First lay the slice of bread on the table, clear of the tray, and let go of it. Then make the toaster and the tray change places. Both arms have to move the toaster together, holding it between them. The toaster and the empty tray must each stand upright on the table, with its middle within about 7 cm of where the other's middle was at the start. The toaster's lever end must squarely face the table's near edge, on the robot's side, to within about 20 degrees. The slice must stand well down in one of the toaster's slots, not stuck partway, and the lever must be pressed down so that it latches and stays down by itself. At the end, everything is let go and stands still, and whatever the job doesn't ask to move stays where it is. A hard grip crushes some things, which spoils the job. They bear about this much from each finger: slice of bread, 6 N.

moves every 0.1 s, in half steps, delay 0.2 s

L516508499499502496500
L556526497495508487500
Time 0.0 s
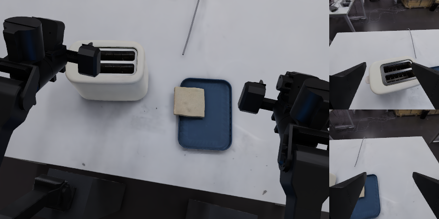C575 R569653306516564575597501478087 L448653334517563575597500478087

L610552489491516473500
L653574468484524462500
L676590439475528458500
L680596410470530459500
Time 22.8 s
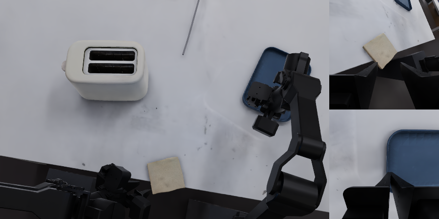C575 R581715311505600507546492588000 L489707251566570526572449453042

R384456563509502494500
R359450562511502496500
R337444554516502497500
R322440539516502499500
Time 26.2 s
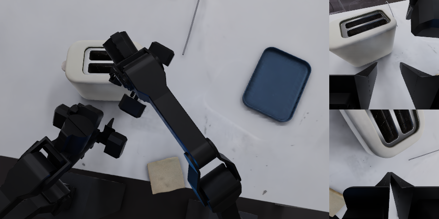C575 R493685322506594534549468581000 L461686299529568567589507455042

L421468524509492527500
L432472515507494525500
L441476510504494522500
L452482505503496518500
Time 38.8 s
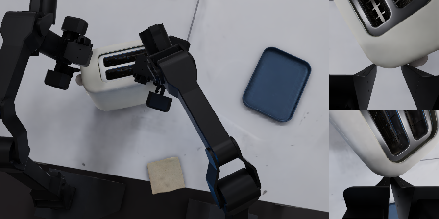C575 R506689328497594534530468590000 L444689337525596515473522406044

R500494498501484506500 L536494477501492494500
R500492498501484506500 L536494477501492494500
R501492496501484506500 L537494479501492494500
R501494496501482506500 L537494479501492494500
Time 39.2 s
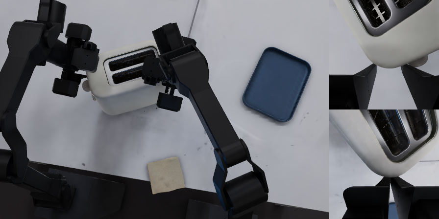C575 R510689328494594534523468592000 L447689333524596517480522405044

R499496496501482506500 L537492479501492494500
R497494496501482506500 L537492479501492494500
R497494496501484504500 L535492479501492494500
R500492498501484504500 L537492479501492494500
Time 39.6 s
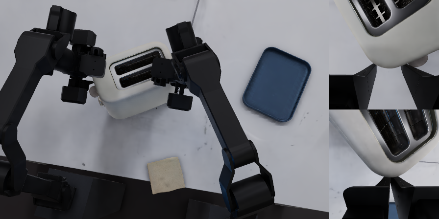C575 R515689328490594533515469594000 L452689328522596519488522403044

R497494496501484506500 L537492479501490494500
R499494496501484506500 L537492479500492492500
R491494496501486506500 L528494486503496493500
R491494496501486506500 L528492488503496493500
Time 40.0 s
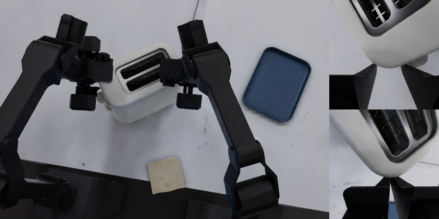C575 R518689329488594532509469595000 L456689324521596520495522402044

R493494495501486506500 L532492486501494494500
R499496496501484504500 L537492481501492494500
R497496496501482504500 L535490481503490493500
R497496494499484506500 L535492481503490493500
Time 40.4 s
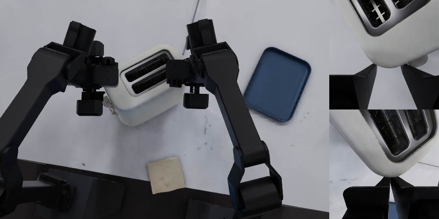C575 R522689329486594532503468595000 L460688320520596521501522402044

R491496496499488506500 L528490488503496493500
R491494496501486506500 L528492488501496494500
R493496495501484504500 L532490486501492494500
R497496494499484504500 L535490483501490494500
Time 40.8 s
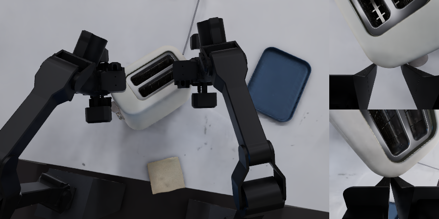C575 R524689329484594530497469595000 L463688317519596523507522403044

R497494494499484506500 L536490485503492493500
R495496495499484506500 L534490485503492495500
R491496496499486504500 L530492488503494495500
R491496496501488504500 L530490488503494493500
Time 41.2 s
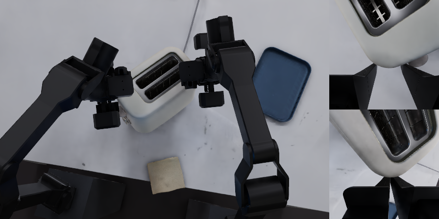C575 R528689329481594529490469595000 L468688313517596524513522403044

R493496493499486506500 L532490486503492493500
R497496493499484506500 L536490485503490493500
R497496494499484504500 L536490485503490493500
R495494495501486504500 L534490485501492494500
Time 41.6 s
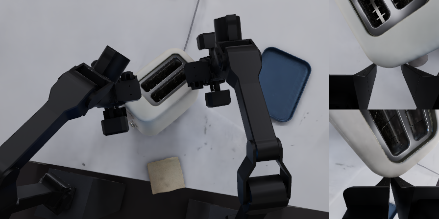C575 R531689329479594528484469594000 L472688310515595526519523404044

R491494494501486506500 L531490490503494493500
R493496493499486504500 L531490490503494493500
R495496495499486504500 L532490488503492493500
R495498495499486504500 L536490485501490496500
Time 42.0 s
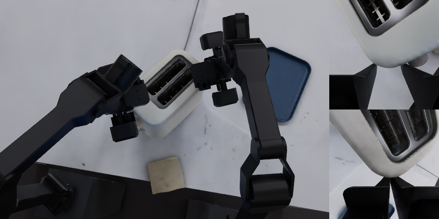C575 R533689330478594527478468592000 L476688306514595526525522406044

R495496495499486506500 L536490487503490495500
R495496493499484506500 L534492487503490493500
R495496493499486504500 L531492490503492493500
R493498493499486504500 L531490490503492493500
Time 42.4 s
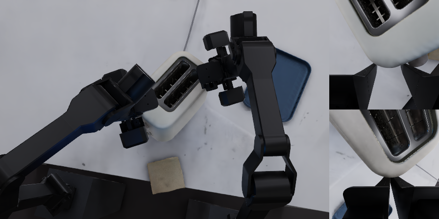C575 R536689330476594525472469591000 L481688302512595528531523408044

R495496495499486504500 L535488489503492493500
R497496494499486504500 L535490489503490495500
R497496493499486504500 L535492489501490496500
R497496493499486504500 L534492487503490495500
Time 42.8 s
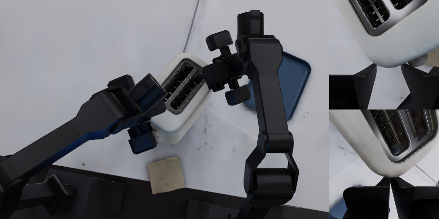C575 R539690330474594522464469588000 L486688298511595528537523410044

R495496493499488504500 L531490490503492493500
R493496493499488504500 L531490492503490493500
R495496493499486504500 L533492492503490495500
R497496493499486504500 L537492489503490495500
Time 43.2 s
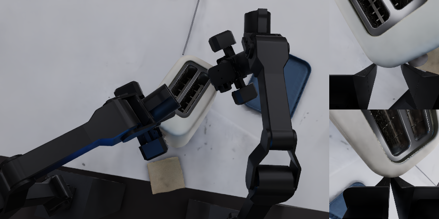C575 R541690329473594521459469586000 L490688295510595529542522412044

R497498493499486504500 L535492489503490495500
R495496493499486504500 L533492490501490496500
R495496495499486504500 L531490492503490493500
R495496493499486504500 L531492492503490493500
